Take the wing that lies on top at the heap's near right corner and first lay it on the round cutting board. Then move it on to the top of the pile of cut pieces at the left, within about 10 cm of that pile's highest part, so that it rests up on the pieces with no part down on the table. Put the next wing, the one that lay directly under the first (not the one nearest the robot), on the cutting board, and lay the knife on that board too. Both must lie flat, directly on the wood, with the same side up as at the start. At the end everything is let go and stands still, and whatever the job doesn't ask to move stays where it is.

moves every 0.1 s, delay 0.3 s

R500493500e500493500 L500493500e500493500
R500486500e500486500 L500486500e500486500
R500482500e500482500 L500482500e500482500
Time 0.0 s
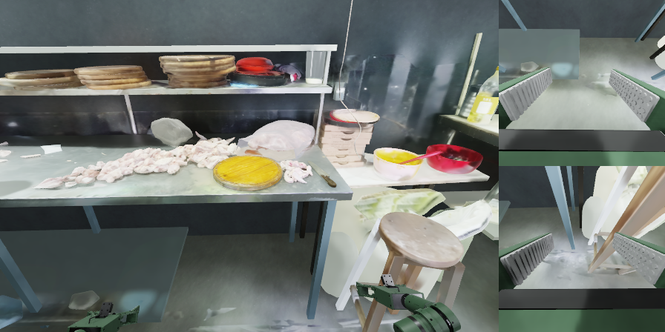C527 R609695392502568573600499498087e614646253 L393705379498567574600502501087e390649239 E500526

R500482500e500482500 L500482500e500482500
R500482500e500482500 L500483500e500482500
R500482500e500482500 L500483500e500482500
R500482500e500482500 L500482500e500482500
R500482500e500482500 L500482500e500482500
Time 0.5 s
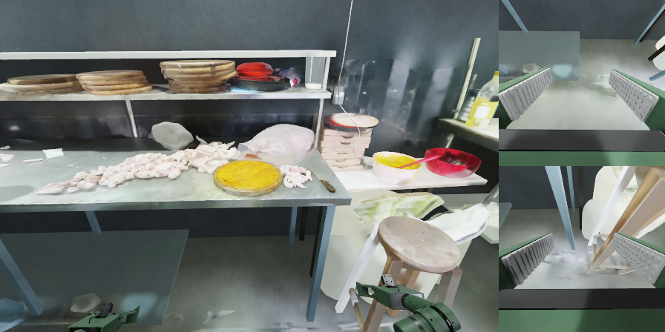C527 R609695392502568573600499498087e614647253 L393705379498567574600502501086e390649239 E500526

R500482500e500482500 L500482500e500482500
R500483500e500482500 L500482500e500482500
R500483500e500483500 L500482500e500483500
R500482500e500483500 L500482500e500483500
R500482500e500482500 L500482500e500482500
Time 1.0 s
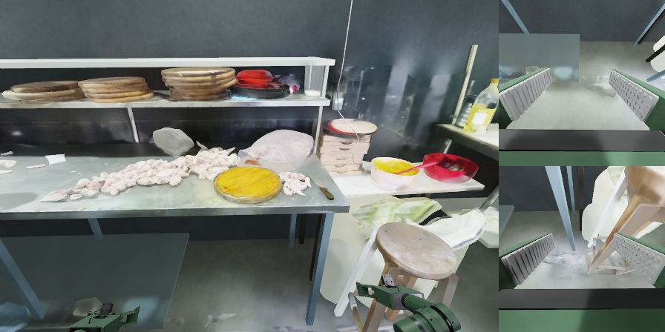C527 R609695392502568573600499498087e614647253 L393706379498567574600502501086e390649239 E500526

R500482500e500482500 L500482500e500482500
R500482500e500482500 L500482500e500482500
R500482500e500482500 L500482500e500482500
R500482500e500482500 L500482500e500482500
R500482500e500482500 L500483500e500482500
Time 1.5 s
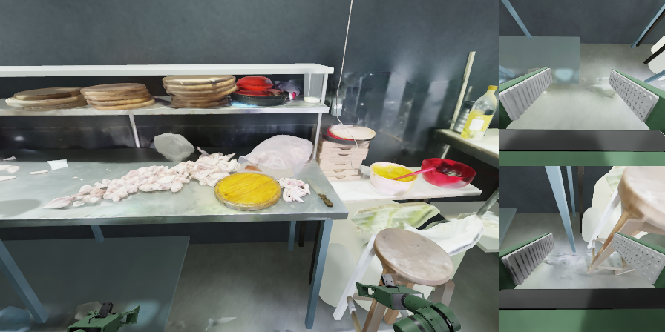C527 R609695392502568573600499498087e614647253 L393705379498567574600502501086e390649239 E500526

R500482500e500482500 L500482500e500482500
R500482500e500482500 L500482500e500482500
R500482500e500482500 L500482500e500482500
R500482500e500482500 L500482500e500482500
R500482500e500482500 L500482500e500482500
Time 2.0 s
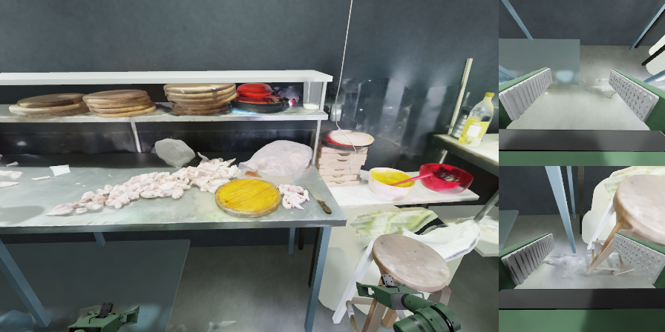C527 R609695392502568573600499498087e614647253 L393705379498567574600502501086e390649239 E500526

R500482500e500482500 L500482500e500482500
R500482500e500482500 L500482500e500482500
R500482500e500482500 L500482500e500482500
R500482500e500482500 L500482500e500482500
R500482500e500483500 L500482500e500483500
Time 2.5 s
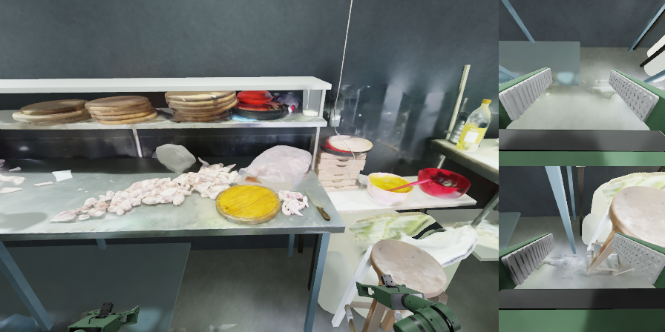C527 R609695392502568573600499498087e614647253 L393705379498567574600502501086e390649239 E500526

R500482500e500483500 L500482500e500482500
R500482500e500482500 L500483500e500482500
R500482500e500482500 L500482500e500482500
R500483500e500482500 L500482500e500482500
R499482500e500482500 L500482500e500482500
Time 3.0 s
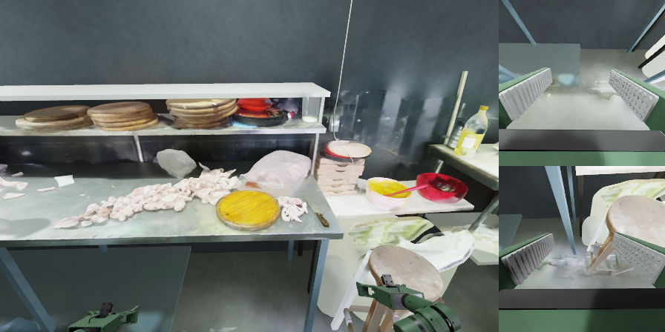C527 R609695392502568573600499498087e614647253 L393705379498567574600502501086e390649239 E500526

R500482500e500482500 L500482500e500482500
R500482500e500482500 L500482500e500482500
R500482500e500482500 L500482500e500482500
R500482500e500482500 L500483500e500482500
R500482500e500482500 L500482500e500482500
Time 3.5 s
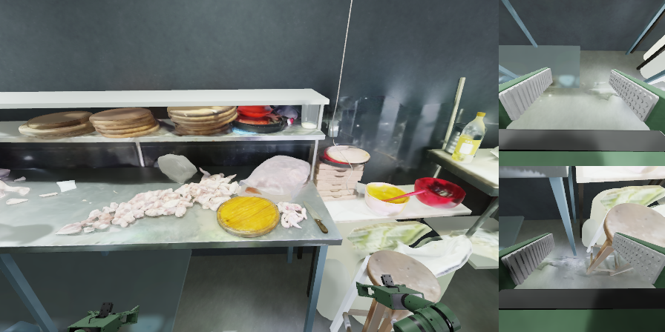C527 R609695392502568573600499498087e614647253 L393705379498567574600502501086e390649239 E500526

R500482500e500482500 L500482500e500482500
R500486500e500486500 L500486500e500486500
R500493500e500493500 L500493500e500493500
Re499497500 Le500497500
Re499497500 Le500497500
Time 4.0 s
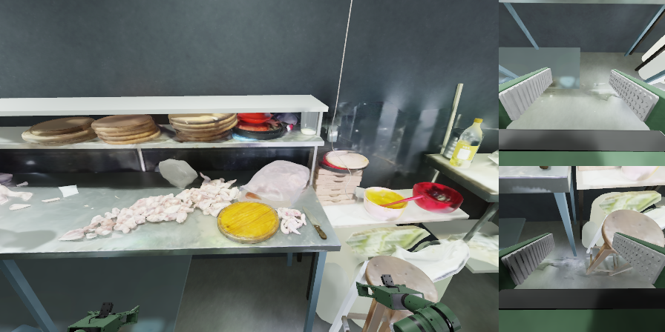C527 R609695392502568573600499498087e614647253 L393705379498567574600502501086e390650239 E500526

Re500497500 Le500497500
Re500497500 Le501497500
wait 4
R493496494498503503500 L507495498500505503500
R486493488497505505500 L514490496500510506500
R477487481495508508500e497500499 L522485492501515510500
R471484474493511511500e493499501 L528481490501520514500
R466481471493512512495 L533479489501523516495
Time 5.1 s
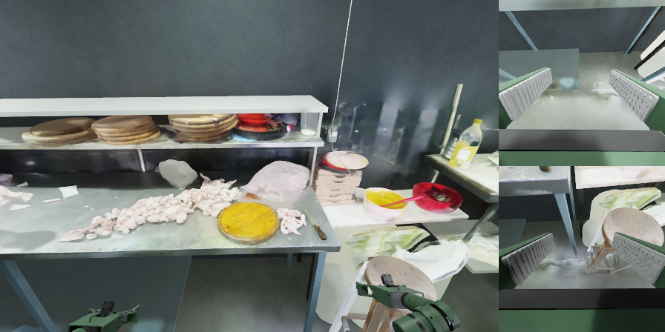C527 R607693390502569572600502495087e612647253 L395703379500567575600505495086e388649239 E500526

R463480471492513514495 L535477489502524516495
R462480471492513514494 L536476488501525516494
R462479470493513514500 L536475489501525517500
R463479470492513514500 L535474491502525517500
R462479469492513514500 L537475489502526517500
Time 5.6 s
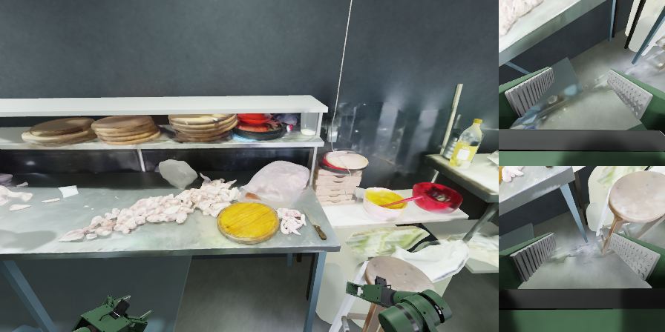C527 R591685375501580561593522471082e601647254 L413692373512567573584532457082e374646241 E500526

R462479470492513514500 L536474489502526517500
R462480469492513514500 L536474490502525517500
R461479470492513514495 L536474491502525516495
R463480470492513514495 L536473491502525516495
R465480473493512513495 L536473490502525517495
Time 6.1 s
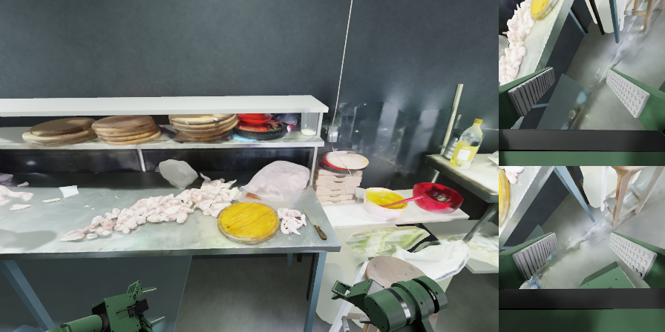C527 R571674357493587548574537444081e581643256 L433679367524571566539555426081e362638257 E500526

R468483475493510511500e488493501 L537472491502525516500
R476487481495508508500e501499503 L533474492502522514500e531493535
R486491488497506505500 L529477493502520513500e537498527
R493495494499502503500 L525483494501515509500
R498498498e512504505 L518487497501511507500
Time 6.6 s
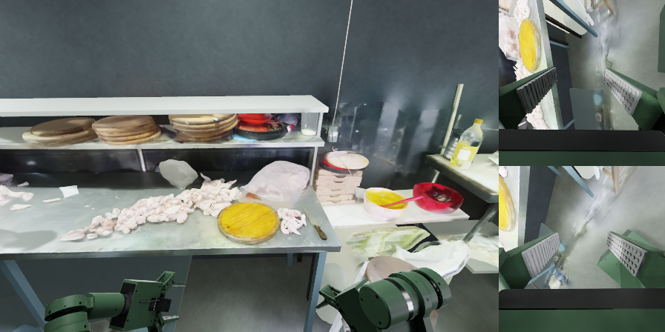C527 R552665342481591538549542423074e568638256 L452666360529579555482561422075e365629281 E500526

Re513504506 L508493498500506504500e516502505
L502496500e511507496
hold
hold
hold
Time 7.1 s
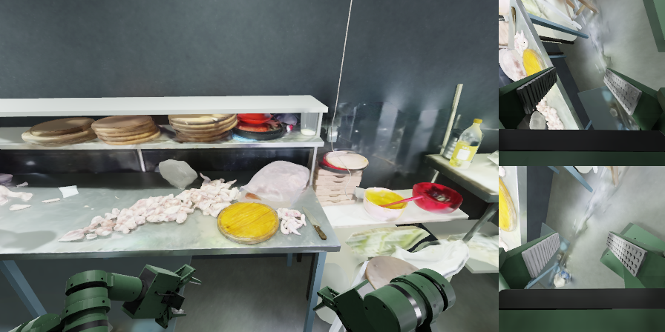C527 R549663339479591537544543421074e570639257 L461660358529582549457557430075e377628290 E500526

hold
B505500500
B510500500
B515499500
B518499501
B519499501
B519499501
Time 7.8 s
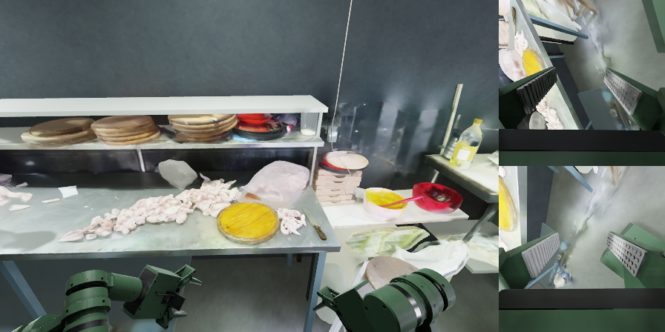C527 R549663339479590537545543421074e570639257 L461660358529582549458557430075e378628290 E500526

B519498500
B518498501
B518498501
B518498501
B519498501
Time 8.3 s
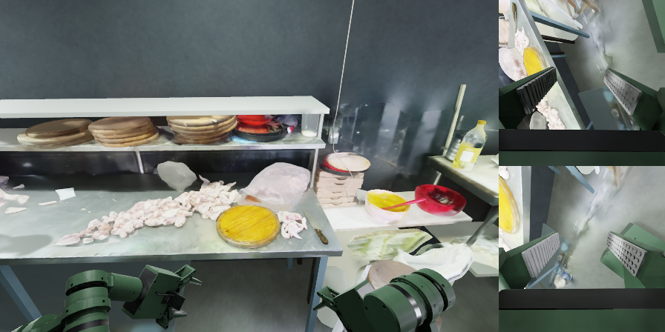C527 R549663339479590537545543421074e570639257 L461660358529582549458557430075e378628290 E500526

B519498501
B519498501
B519498501
B519498501
B519498501
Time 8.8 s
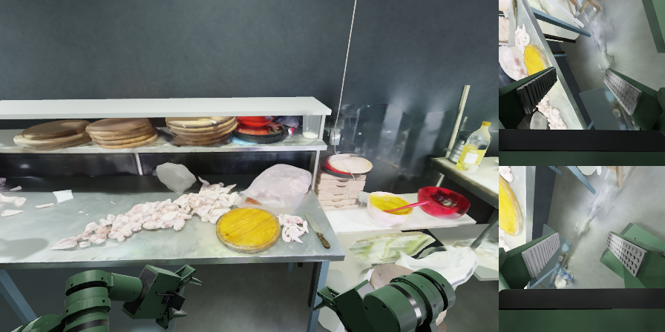C527 R549663339479590537545543421074e570639257 L461660358529582549458557430075e378629290 E500526

B519498501
B519498501
B519498501
B519498501
B519498501
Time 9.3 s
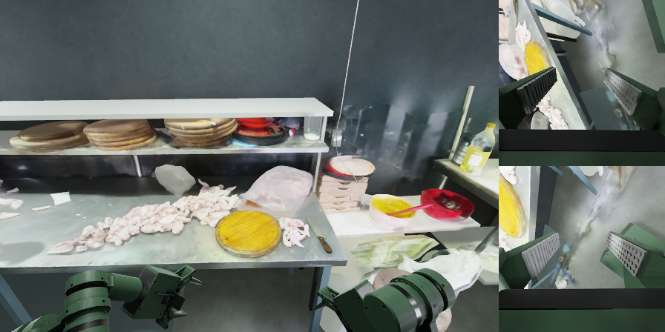C527 R549663339479590537545543421074e570639257 L461660358529582549458557430075e378629290 E500526

B519498501
B518498501
B518498501
B518498501
B519498501
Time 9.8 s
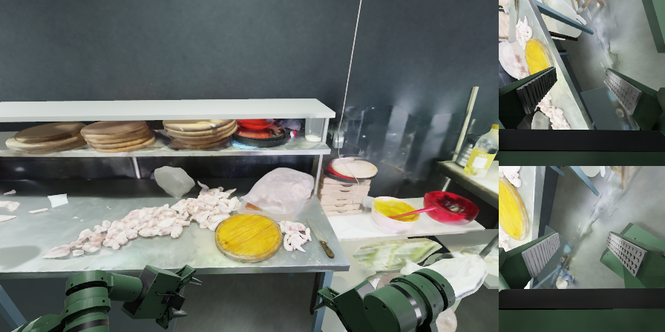C527 R549663339479590537545543421074e570639257 L461660358529582549458557430075e378629290 E500526

B519498501
B519498501
B519498501
B519498501
B519498501
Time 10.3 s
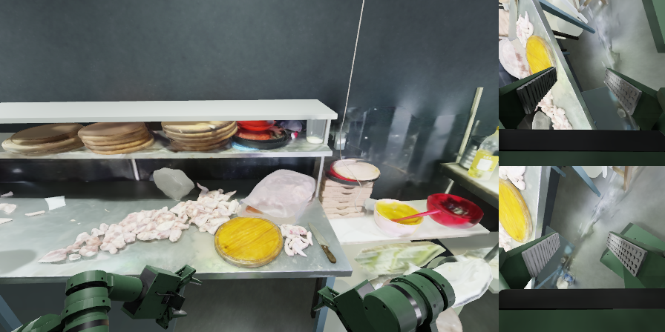C527 R549663339479590537545543421074e570639257 L461660358529582549458557430075e378629290 E500526

B519498501
B519498501
B519498501
B519498501
B519498501
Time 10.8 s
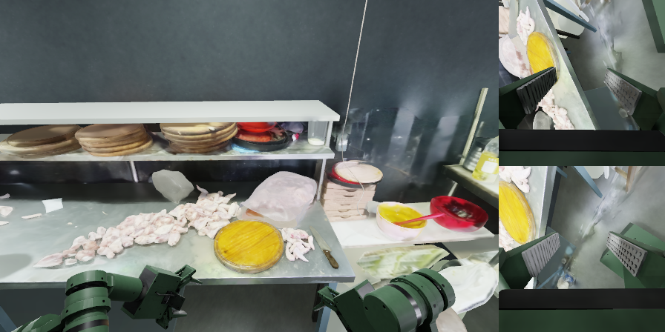C527 R549663339479590537545543421074e570639257 L461660358529582549458557430075e378629290 E500526

B518498501
B518498501
B518498501
B519498501
B519498501
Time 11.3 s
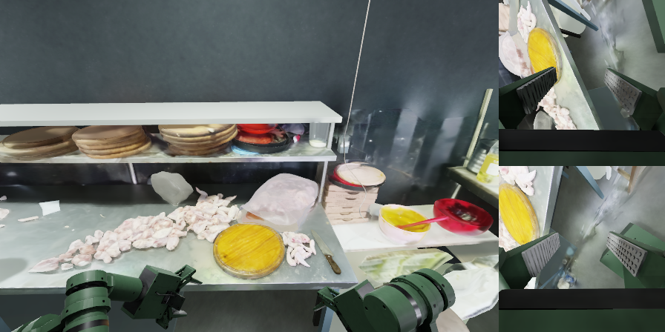C527 R549663339479590537545543421074e570639257 L461660358529582549458557430075e378629290 E500526

B519498501
B519498501
B519498501
B519498500
B519498500
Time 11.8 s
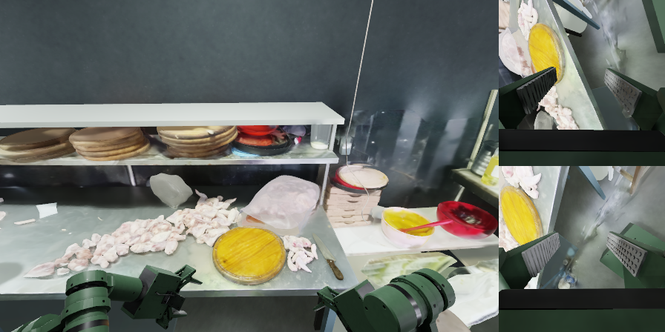C527 R549663339479590537545543421074e570639257 L461660358529582549458557430075e378629290 E500526

B519498501
B519498501
B519498501
B519498501
B518498501
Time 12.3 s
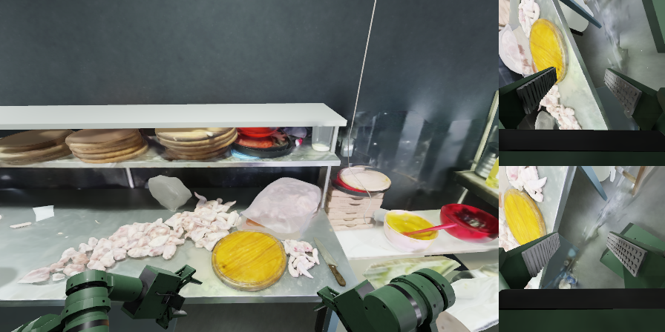C527 R549663339479590537545543421074e570639257 L461660358529582549458557430075e378629290 E500526

B518498501
B518498501
B519498501
B519498501
B519498501
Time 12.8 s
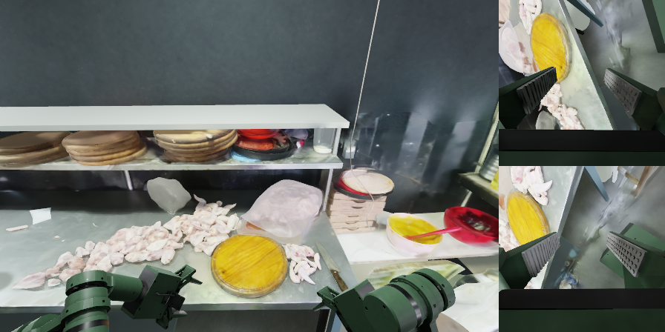C527 R549663339479590537545543421074e570639257 L461660358529582549458557430075e378629290 E500526

B519497501
B519497501
B519498501
B519498501
B519498501
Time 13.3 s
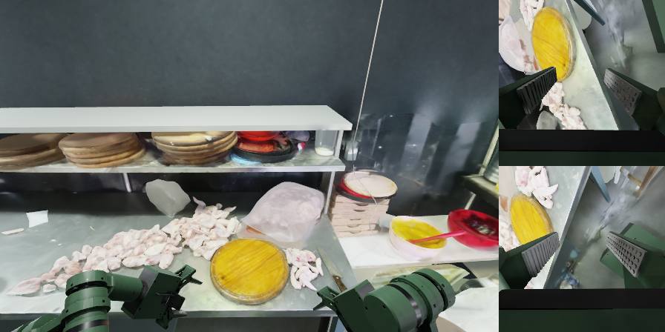C527 R549663339479590537545543421074e570639257 L461660358529582549458557430075e378629290 E500526

B519498501
B519498501
B519498501
B518498501
B518498501
